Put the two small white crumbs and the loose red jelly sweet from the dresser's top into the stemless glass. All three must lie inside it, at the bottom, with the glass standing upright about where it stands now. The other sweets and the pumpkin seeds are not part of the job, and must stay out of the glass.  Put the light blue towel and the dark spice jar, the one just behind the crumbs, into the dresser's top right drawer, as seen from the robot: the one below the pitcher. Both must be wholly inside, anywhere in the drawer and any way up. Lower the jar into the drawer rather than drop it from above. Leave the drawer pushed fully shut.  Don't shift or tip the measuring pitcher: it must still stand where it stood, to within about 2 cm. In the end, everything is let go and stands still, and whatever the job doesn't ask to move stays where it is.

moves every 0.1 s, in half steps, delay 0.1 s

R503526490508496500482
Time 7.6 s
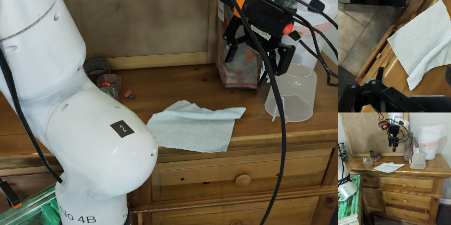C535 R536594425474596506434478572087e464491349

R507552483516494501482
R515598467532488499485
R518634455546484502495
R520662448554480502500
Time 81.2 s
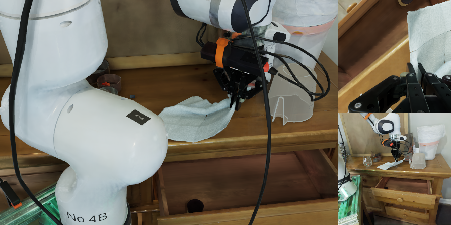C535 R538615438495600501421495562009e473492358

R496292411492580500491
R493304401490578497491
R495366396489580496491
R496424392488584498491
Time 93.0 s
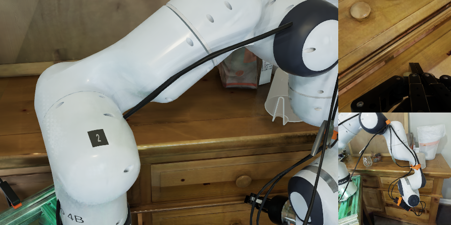C535 R554694427456553572419442493011e538546384

R545398504507502504540
R526422517506502502540
R509448518504500501540
R498468512504500501532
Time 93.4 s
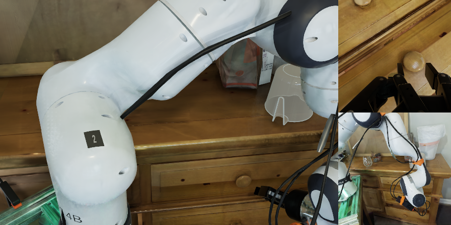C535 R560684426456552573419442492042e538542380

R491478508504500501524
R491480508506502502515
R494480506506502502506
R496480507
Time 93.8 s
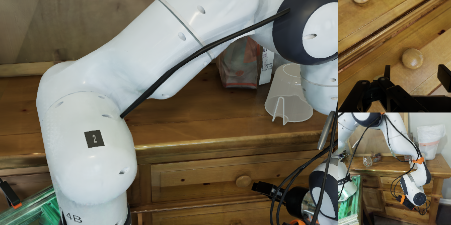C535 R560683426455551573420441492070e537540380

R501482504
R503486503
R503490503
R504496501
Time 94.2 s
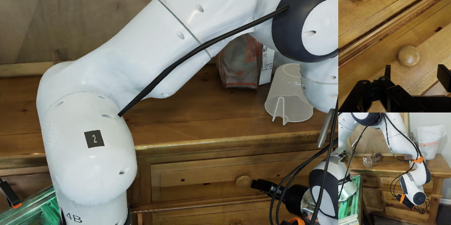C535 R559681427455550574420441491069e537539380

hold
R501504503
R501504503
R501504503
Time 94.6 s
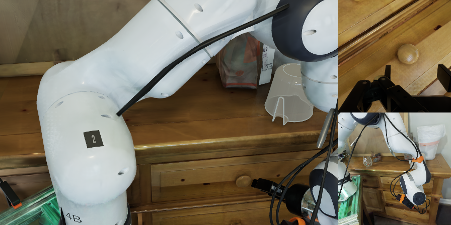C535 R559680427455550574420441492069e537539380

R501504503
R501504503
R502506501
R502506501
R502506501
R502506501
R502506501
R500506500
R500506500
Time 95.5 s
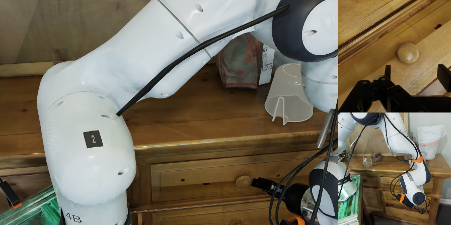C535 R560680427456550575420441492069e537539379

R500506500
R502504501
R502504501
hold
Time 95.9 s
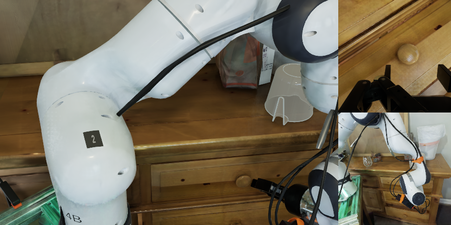C535 R559681427456549575420441491069e537539380

R504502501
R496512505499500497460
R489524509499500497460
R479534512499500497460
R472540514499498497460
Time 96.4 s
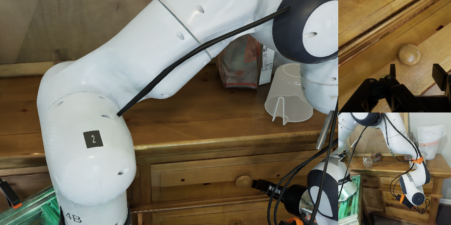C535 R559683428456550575419442492048e537540380

R471542514499498497460
R471540514497498497461
R472540514497498495470
R474538515497500495480
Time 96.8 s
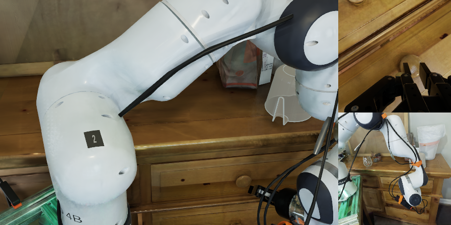C535 R554689430456550575419443491011e538544382

R477530520499500496489
R480524523
R485514527
R490508531
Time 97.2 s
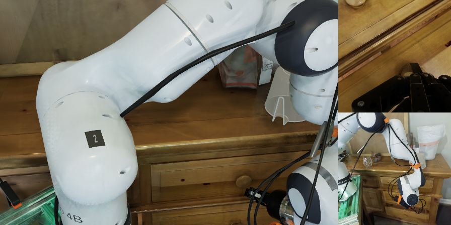C535 R552692433457551575418444491000e538546383

R494504532
R496502532
R498502533
R498502533
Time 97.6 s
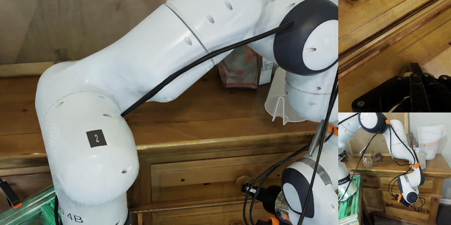C535 R551693437457551575417444491000e538546385

R498500541
R495498549
R496498545
R497496543
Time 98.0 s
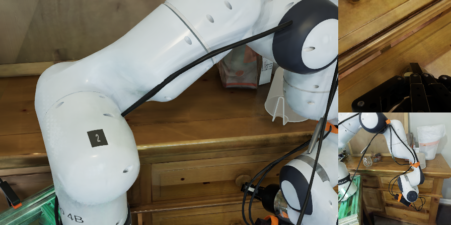C535 R551694438458553574417445491000e537546386

R497494543
R497494543
R497494543
R497494543
R497494543
R497494543
R497494543
R497494543
R498494520
R501494498
R508488467501500504540
R514482435501500504540
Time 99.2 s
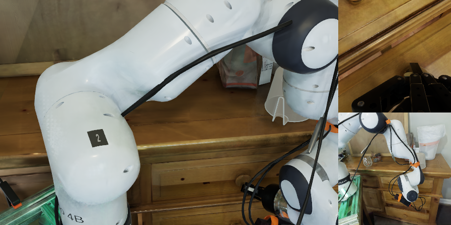C535 R551694438458553574417445492003e537546385

R531456428502500507540
R542428433501498509540
R542416452501498509540
R539412470501498511540
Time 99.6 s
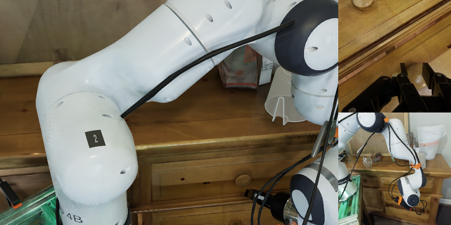C535 R556691430459552575417445492033e538545383

R519430485499496510532
R502452492497496510523
R492470493497496510515
R486480491497496510506
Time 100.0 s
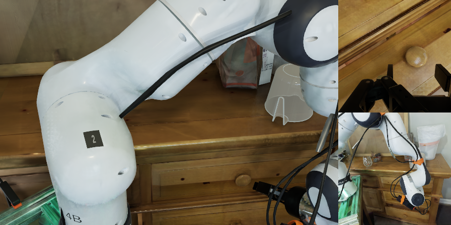C535 R561684428459551575417445492070e537541380

R484482491497496510500
R486482491497496510500
R490482493498496508500
R495484494
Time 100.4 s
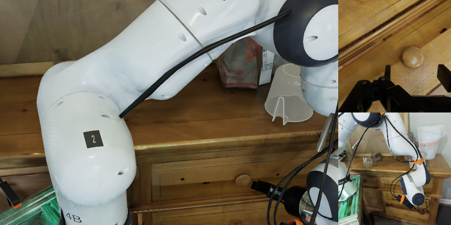C535 R560683428456550574419442491070e537541380

R499488496
R501494498
hold
R496502501
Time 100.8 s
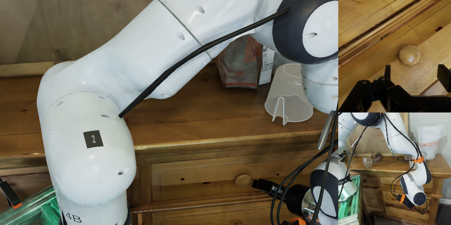C535 R560681427455550574420441491070e537540380

R496502501
R496502501
hold
hold
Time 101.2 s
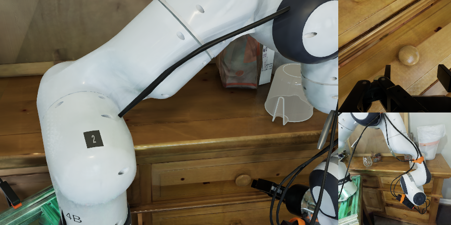C535 R559681427455550574420441491070e537540380

hold
hold
hold
hold
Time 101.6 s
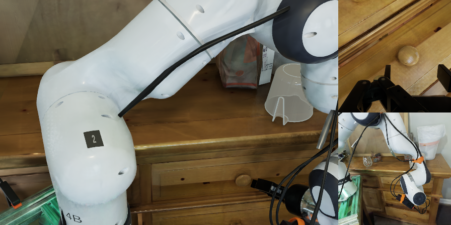C535 R559681427455550574420441491070e537540380

hold
hold
hold
hold
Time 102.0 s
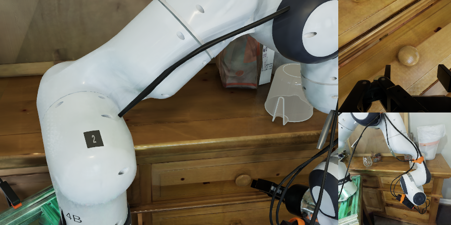C535 R559681427455550574420441491070e537540380

hold
hold
hold
hold
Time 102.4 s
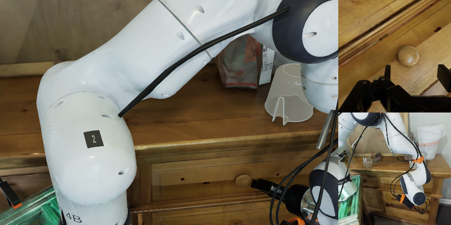C535 R559681427455550574420441491070e537540380

done
